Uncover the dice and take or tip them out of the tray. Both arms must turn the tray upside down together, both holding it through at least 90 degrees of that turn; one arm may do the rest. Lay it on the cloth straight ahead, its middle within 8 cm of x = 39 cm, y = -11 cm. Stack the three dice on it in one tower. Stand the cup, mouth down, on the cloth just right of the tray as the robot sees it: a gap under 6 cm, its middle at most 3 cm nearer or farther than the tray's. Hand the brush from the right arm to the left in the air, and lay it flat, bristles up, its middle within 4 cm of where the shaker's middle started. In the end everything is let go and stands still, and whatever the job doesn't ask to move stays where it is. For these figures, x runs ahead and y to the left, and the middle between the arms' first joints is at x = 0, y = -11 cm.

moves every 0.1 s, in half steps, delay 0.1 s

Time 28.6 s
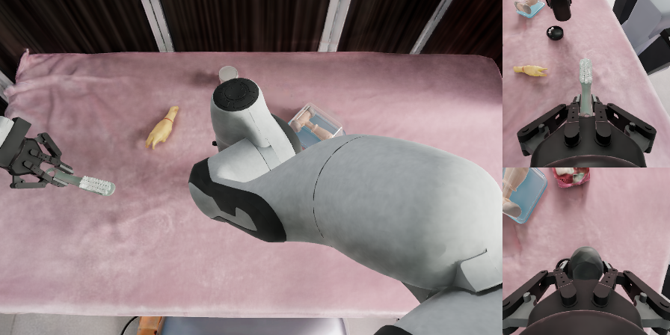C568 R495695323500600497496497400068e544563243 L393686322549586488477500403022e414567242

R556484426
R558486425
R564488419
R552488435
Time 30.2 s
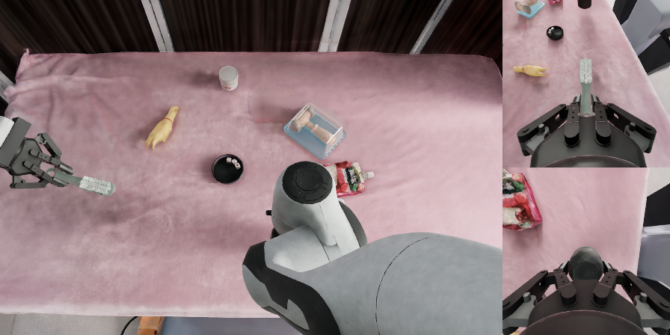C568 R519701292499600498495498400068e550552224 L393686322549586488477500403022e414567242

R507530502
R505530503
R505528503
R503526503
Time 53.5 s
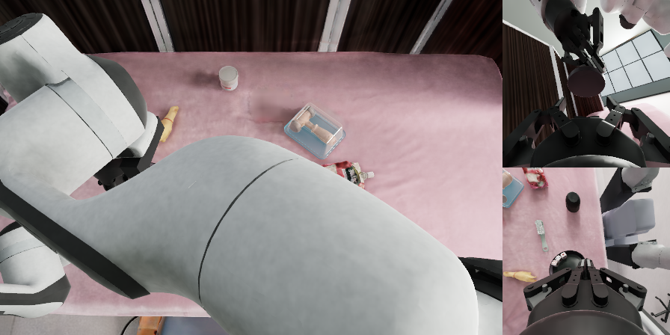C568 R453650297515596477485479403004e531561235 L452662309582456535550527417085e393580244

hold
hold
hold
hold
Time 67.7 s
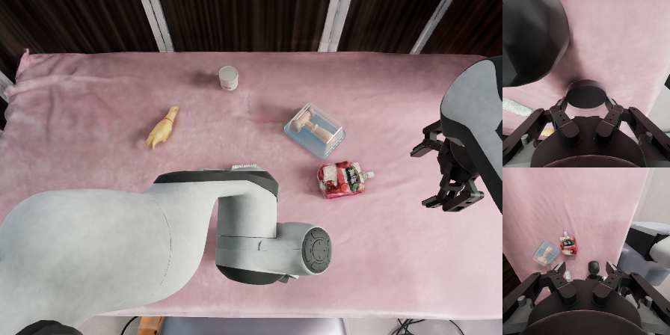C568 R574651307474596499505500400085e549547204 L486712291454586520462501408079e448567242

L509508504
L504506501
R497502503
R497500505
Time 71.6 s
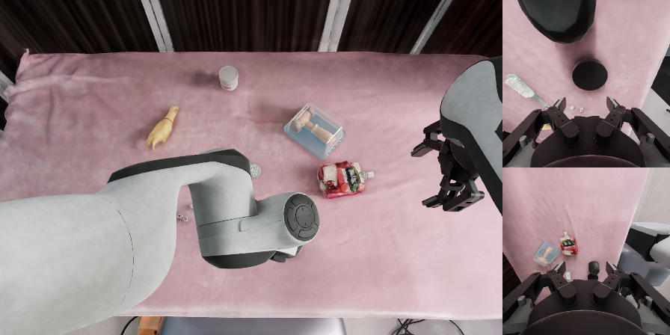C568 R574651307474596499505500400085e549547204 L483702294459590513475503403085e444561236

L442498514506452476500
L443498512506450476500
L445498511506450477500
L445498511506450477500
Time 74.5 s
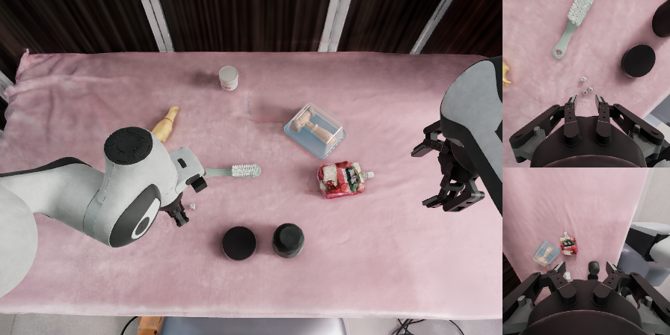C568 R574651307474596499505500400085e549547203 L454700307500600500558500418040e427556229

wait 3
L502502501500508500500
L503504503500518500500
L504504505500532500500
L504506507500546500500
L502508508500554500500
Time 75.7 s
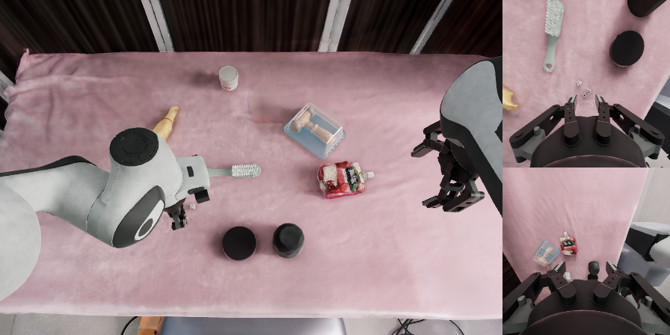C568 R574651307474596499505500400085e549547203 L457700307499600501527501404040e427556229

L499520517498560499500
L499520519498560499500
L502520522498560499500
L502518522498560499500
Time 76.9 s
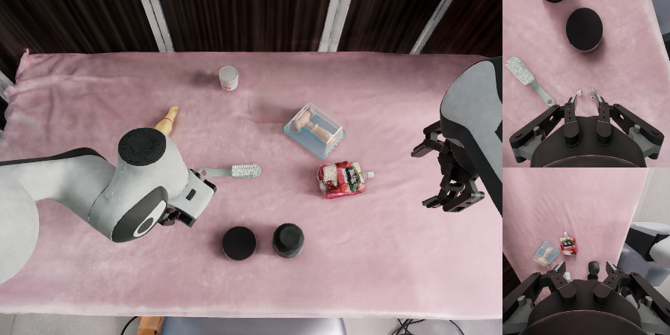C568 R574651307474596499505500400085e549547203 L459702309500600501445501416040e423559233

L498518521496560501500
L497518519496560501500
L497518519496560501500
L495518520496560501500
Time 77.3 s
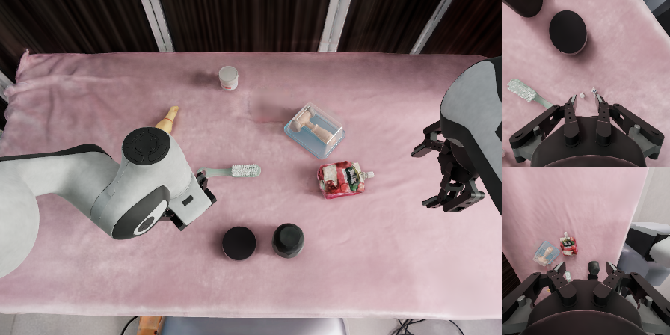C568 R574651307474596499505500400085e549547203 L460703310500600502424501435040e421560235

L496518522496560499500
L496516522496560499500
L496516522496560499500
L496518522496560501500
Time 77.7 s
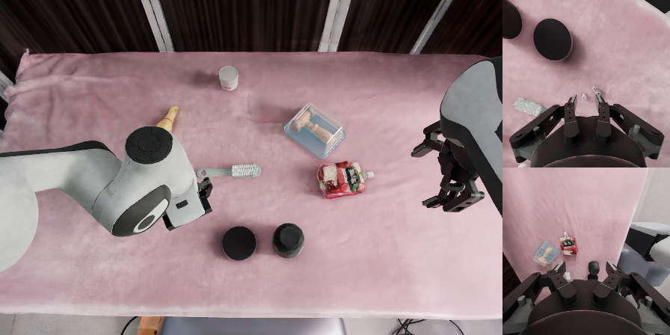C568 R574651307474596499505500400085e549547203 L461704311500600501409501459040e419562237

L496518522496560501500
L495518520496558501500
L495518520496556501500
L493520521496544501500
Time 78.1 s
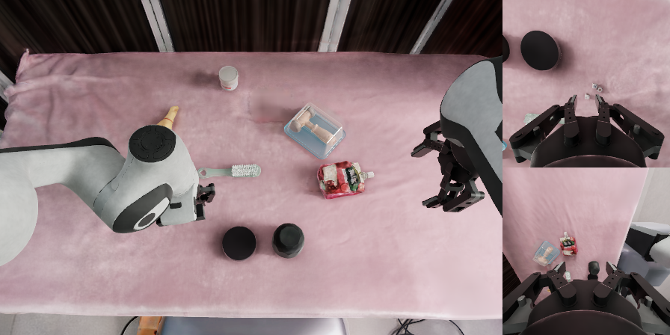C568 R574651307474596499505500400085e549547203 L462705311500600501401500486040e417564238

L493522521498532501500
L493530519498520499500
L490536517498514499500
L487540514498510499500
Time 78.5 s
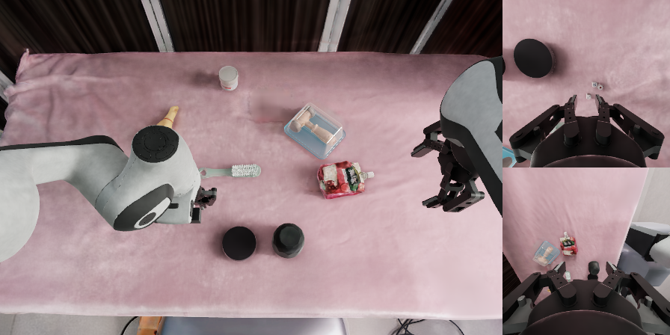C568 R574651307474596499505500400085e549547203 L462706312500600501400500500040e416565240

L482544511498506501500
L485536513
L490528515
L495520520
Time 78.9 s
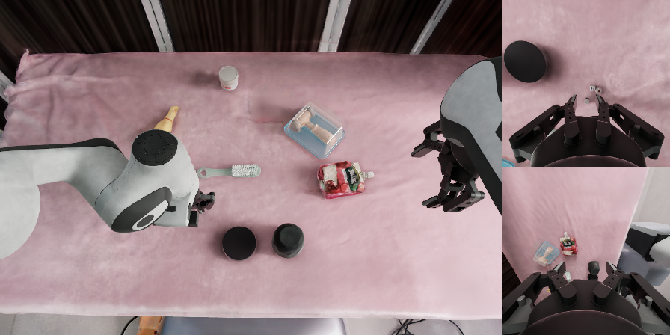C568 R574651307474596499505500400085e549547203 L461710311499600500400499502040e414567242

L498516521
L498514521
L499514517
L499512511499500498460
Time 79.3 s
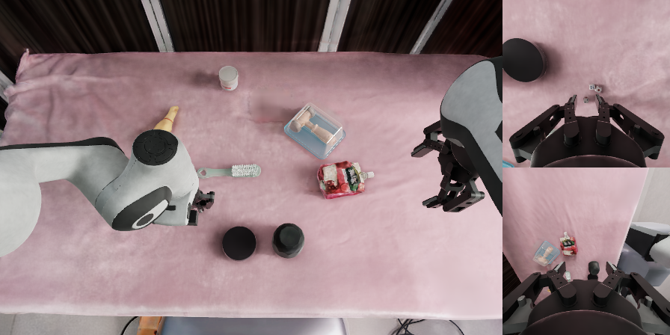C568 R574651307474596499505500400085e549547203 L460711312499600500400499503040e414568243

L500508506499500498460
L501502502500500500463
L500498500500500500472
L498496499500500500481
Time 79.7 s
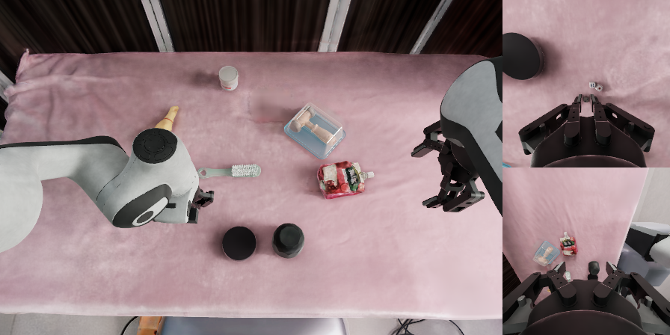C568 R574651307474596499505500400085e549547203 L461713313500600500400500504015e412570245

L498494499501500502489
L497494497501500502489
L497494497501500502489
L497494497
L497494497
L497494497
L497494497
L501470496
L505446495
L526440474
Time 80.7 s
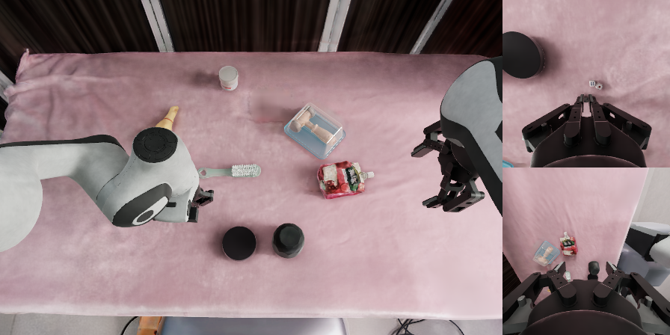C568 R574651307474596499505500400085e549547203 L461711314500600501400500504011e413569244

L541444453
L554454435
L537472442
L541486439494498502490
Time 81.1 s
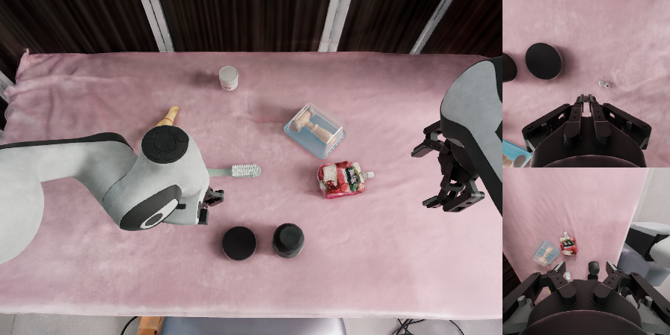C568 R574651307474596499505500400085e549547203 L469704310500600502400500505011e416564239

L545496437494496502490
L560500433496496499490
L555502443
L559500444
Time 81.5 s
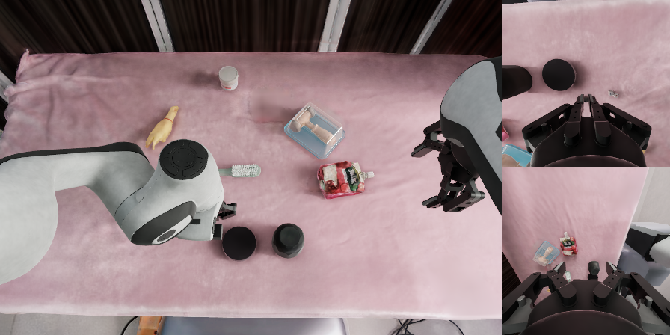C568 R574651307474596499505500400085e549547203 L474703303499600501400499505011e420562237

L556500449
L555500451
L550500457
L543500463
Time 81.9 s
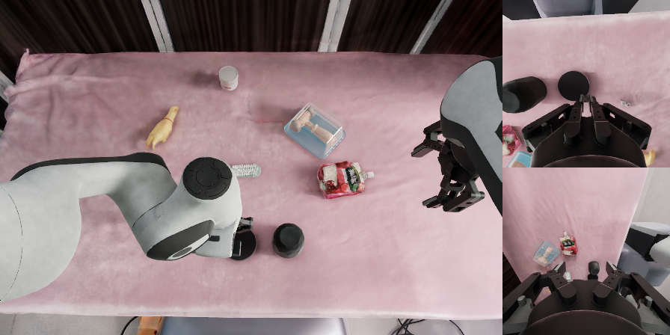C568 R574651307474596499505500400085e549547203 L484703295499600500400499505011e424561236

L528500475
L518508482
L511514488
L510518491
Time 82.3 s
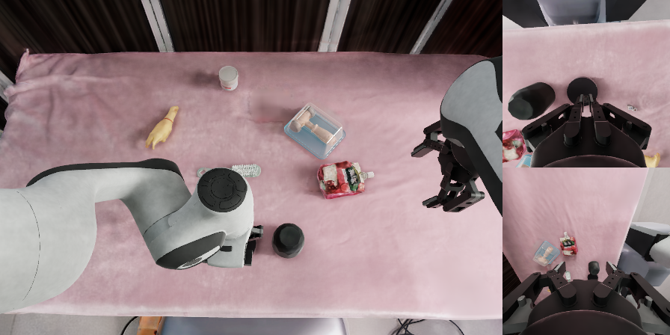C568 R574651307474596499505500400085e549547203 L488703292499600500400499505011e427560236

L508522492
L510524493
L512526492
L512528492
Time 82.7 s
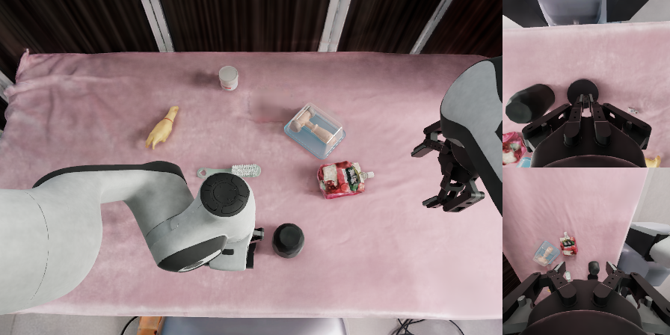C568 R574651307474596499505500400085e549547203 L489705291498600501400498504011e428561237

L513524494
L511520495
L512516497
L510514499
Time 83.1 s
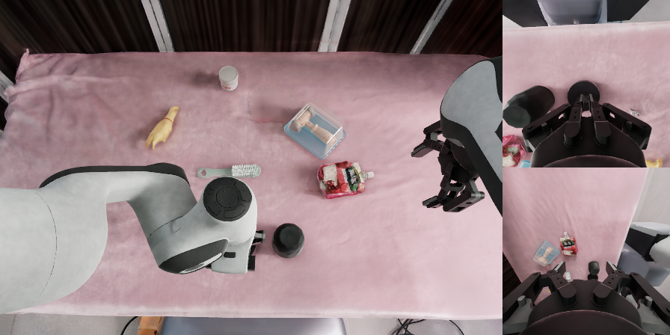C568 R574651307474596499505500400085e549547203 L489706290498600501400498504011e429561238

L510514499
L510514499
L508512498
L506510500
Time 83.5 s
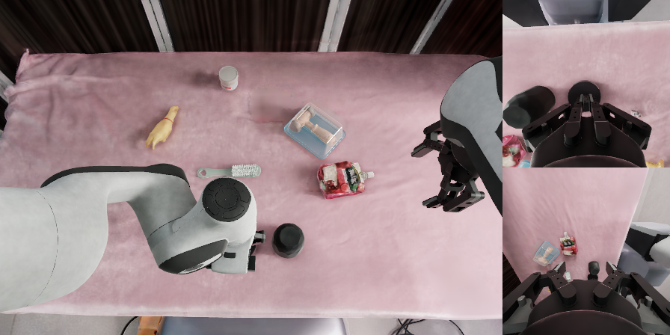C568 R574651307474596499505500400085e549547203 L490707290499600501400499504011e429562238

L504506501
L503500503
L502498506
L502496506
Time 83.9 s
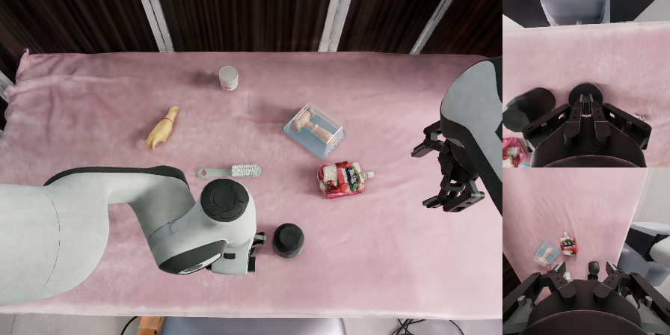C568 R574651307474596499505500400085e549547203 L490709289501600500400501503011e428563240

L501496504
hold
hold
hold
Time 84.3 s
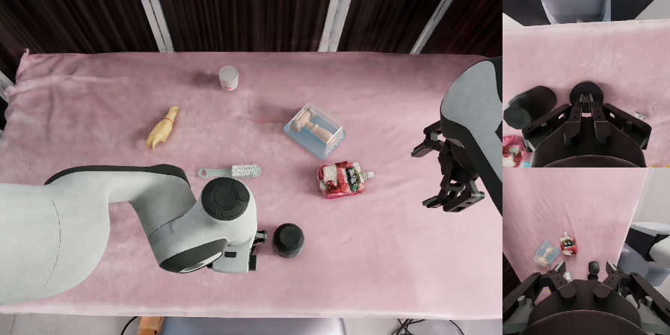C568 R574651307474596499505500400085e549547203 L491708290501600500400501504011e428563240

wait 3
L498500499499500502529
L498500499499500502529
L498500499499500502528
L498500499499500502520
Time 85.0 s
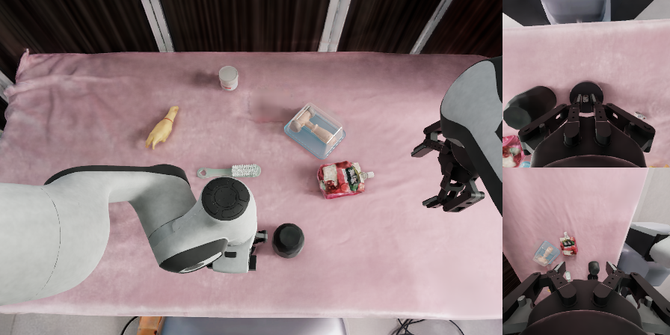C568 R574651307474596499505500400085e549547203 L491708290501600500400501504024e428563240

L498498501501500502511
hold
hold
hold
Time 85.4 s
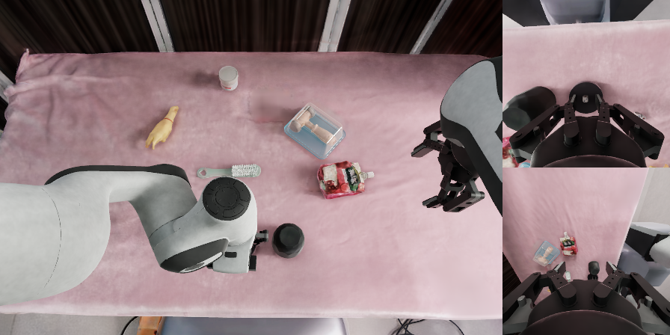C568 R574651307474596499505500400085e549547203 L490708290500600500400500504040e428563240

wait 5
L498482499
L498466499
L494454502500498500500
L486446502500496500500
L465460508498484501500
L445476511498474499500
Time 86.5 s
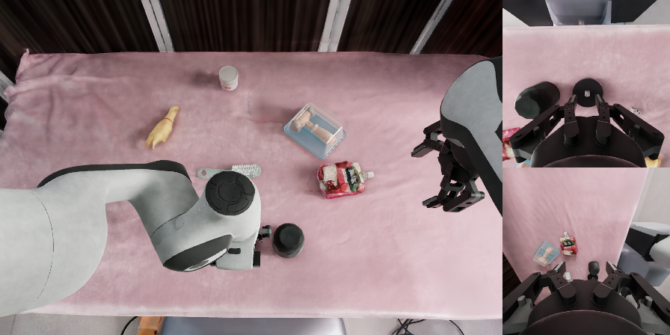C568 R574651307474596499505500400085e549547203 L491703291499600501400499500040e429560236

L429494514498462499500
L423504515498456499500
L422508520499450496500
L425508521499448496500
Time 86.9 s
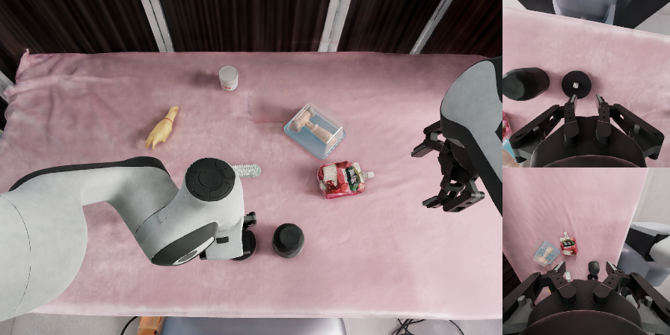C568 R574651307474596499505500400085e549547203 L484701295498600500401498485040e428558233

L429506522501446496500
L430506526503446495500
L433504527503446495500
L433504529503444495500
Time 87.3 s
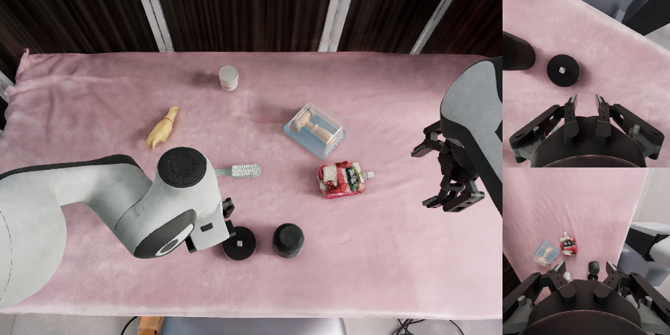C568 R574651307474596499505500400085e549547203 L472702299497600499408497460040e426558232

L434504531502446493500
L440504531502448493500
L455504525504460493500
L464504521505466495500
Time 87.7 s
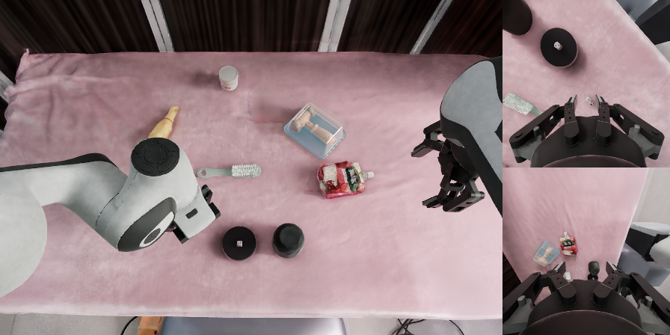C568 R574651307474597499505500400085e549547203 L461703303497600499424497435040e424558232

L471504516503470495500
L475504515502474493500
L478502517502478493500
L482504516502480493500
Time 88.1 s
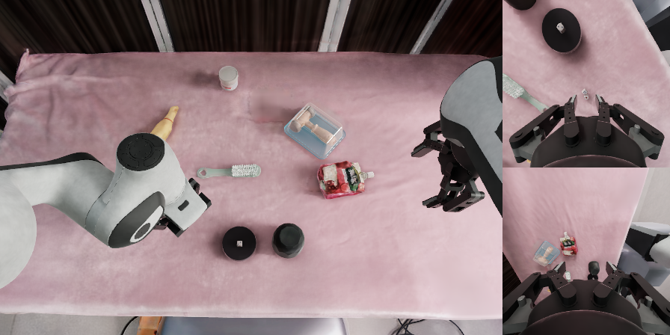C568 R574651307474597499505500400085e549547203 L456703305497600499434497425040e423558232

L483504513502482493500
L485506513502482493500
L485506513502484493500
L489506512502486493500
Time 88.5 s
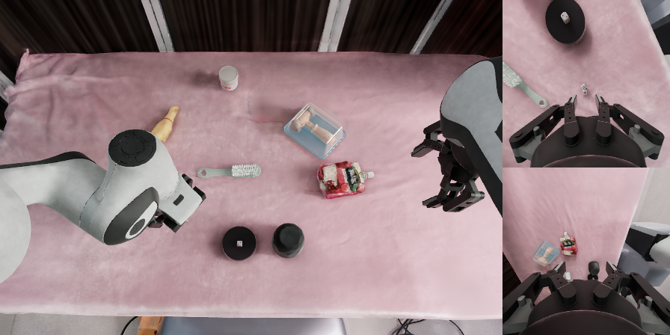C568 R574651307474597499505500400085e549547203 L453703307497600499440498420040e423558232

L494506508502490493500
L498506507502492493500
L501506504502494493500
L504506505502496493500
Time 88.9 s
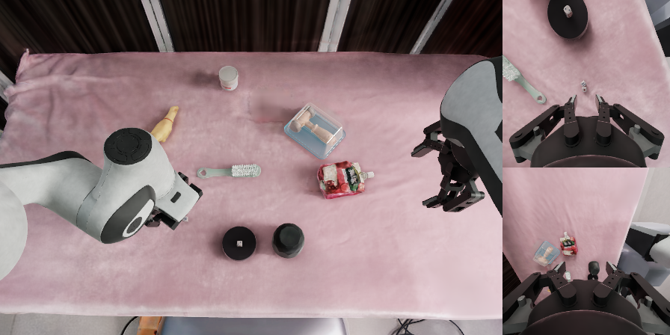C568 R574651307474597499505500400085e549547203 L451703307497600499443498418040e423558232

L504506505502496493500
L504506505502498493500
L503506503
L502508499
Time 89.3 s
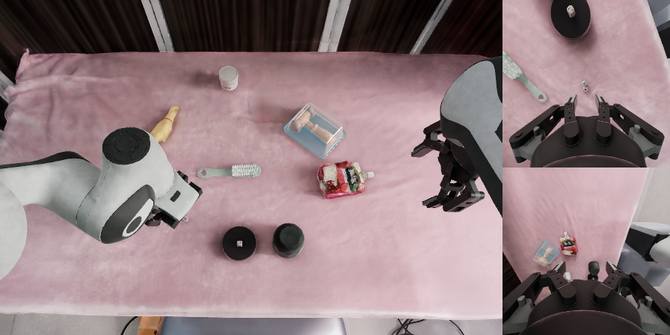C568 R574651307474597499505500400085e549547203 L451703308498600500445499417040e422558232

L501508498
L499506496
L499504496
hold
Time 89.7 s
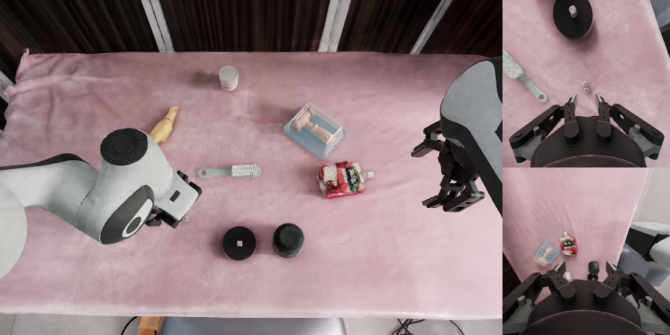C568 R574651307474597499505500400085e549547203 L452703308500600500446500416040e422559233

hold
hold
hold
hold
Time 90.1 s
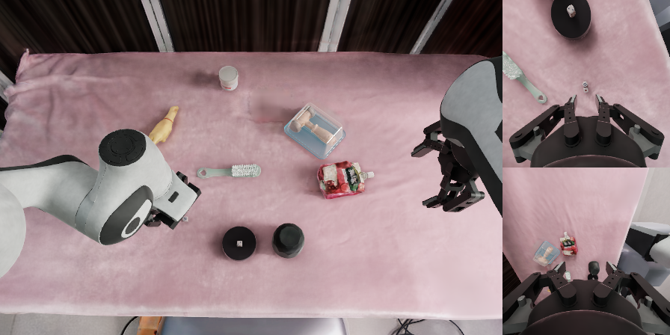C568 R574651307474597499505500400085e549547203 L451704308500600500445500417040e422559233

L502506501500490500500
L502514501500482500500
L503522503501480502500
L505528503501480502500
L507534502499484502500
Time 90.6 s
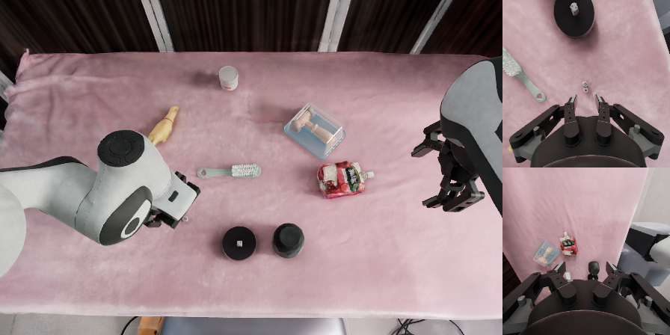C568 R574651307474597499505500400085e549547203 L451705308501600500449500414040e421559234

L507536504501490502500
L503536503501494504500
L499534502501496504500
L497526505501496504500
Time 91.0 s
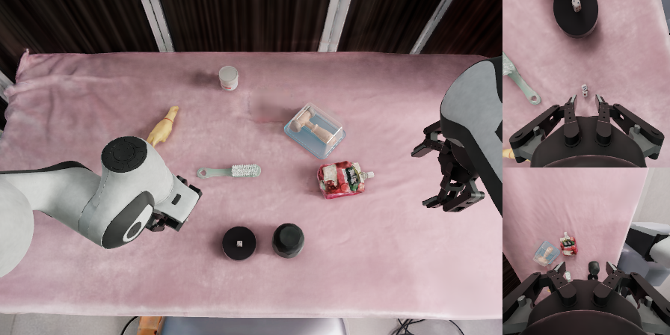C568 R574651307474597499505500400085e549547203 L451709307502600499452500412040e421561236

L500516506501496504500
L501510510502496506500
L501504510502496506500
L501504512504496505500
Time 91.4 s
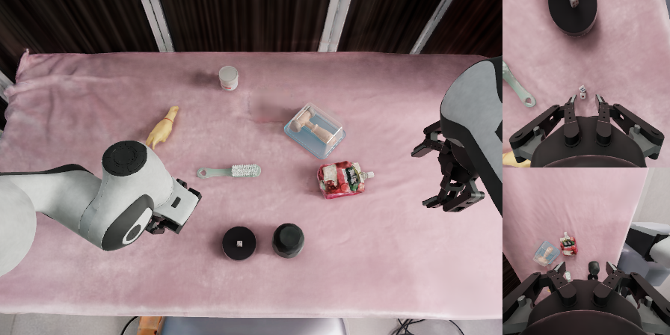C568 R574651307474597499505500400085e549547203 L451712306502600499452500412040e421563238

L501502512504496505500
L501502510501496504460
L502502508501498502460
L499502504501498502463
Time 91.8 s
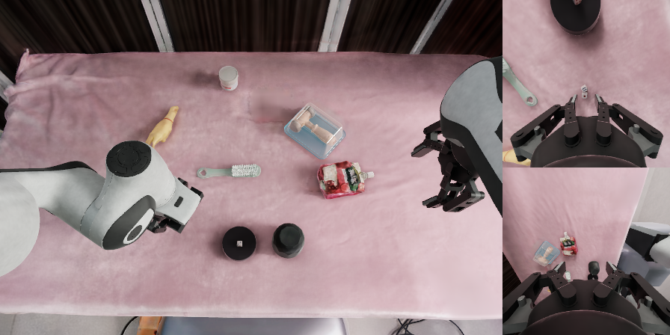C568 R574651307474597499505500400085e549547203 L451712307500600500453500412033e421563238

L498504501498498501472
L498502499498500501481
L498502499498500501489
L498502499498500501489
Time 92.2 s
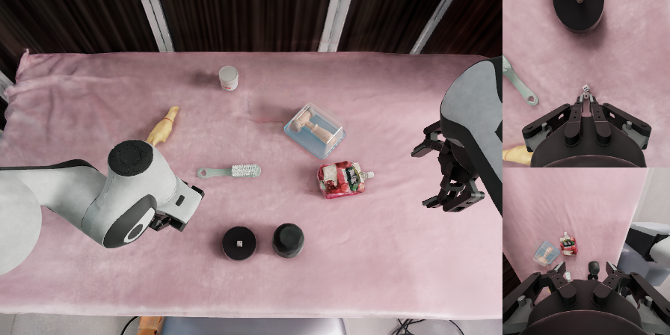C568 R574651307474597499505500400085e549547203 L452712308500600500454500411011e422563239

L498502499498500501489
hold
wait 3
L501476496500492500490
L503452497500484500490
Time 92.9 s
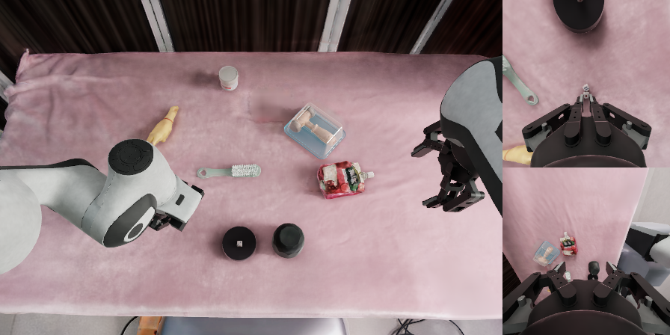C568 R574651307474597499505500400085e549547203 L451712308500600500454500411011e422563239

L531430483500468500490
L556410470502456499490
L575420456503456503490
L581440442504460505490
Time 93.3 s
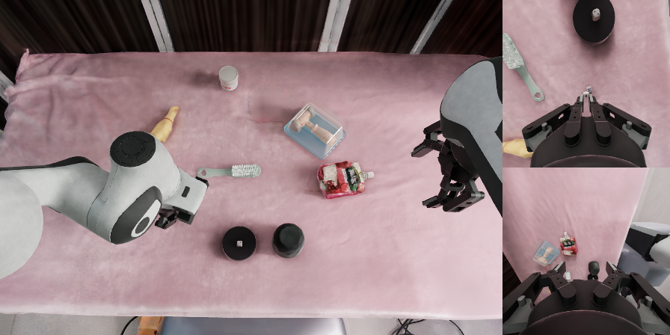C568 R574651307474597499505500400085e549547203 L455708308502600498465499406011e423561237

L579462434502464506490
L558476442501472504490
L557484444503474503490
L550486450503476503490
